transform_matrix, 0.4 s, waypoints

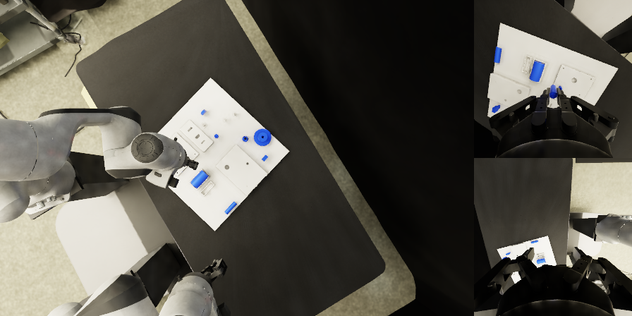R 337 -241 315, 1 1 -100, -100 0 -1, 85. L 427 53 97, 7 -10 -99, -58 81 -12, 15. Camera 546 -74 1176, 3 4 -100, 85 -52 0
right matrix: 0.004 -1.000 0.014 0.337 -1.000 -0.004 0.010 -0.241 -0.010 -0.014 -1.000 0.315; gripper: 0.085
left matrix: -0.812 -0.579 0.073 0.427 -0.584 0.806 -0.100 0.053 -0.001 -0.124 -0.992 0.097; gripper: 0.015

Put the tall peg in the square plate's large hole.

left matrix: -0.815 -0.571 0.101 0.390 -0.580 0.804 -0.133 0.081 -0.005 -0.167 -0.986 0.091; gripper: 0.000
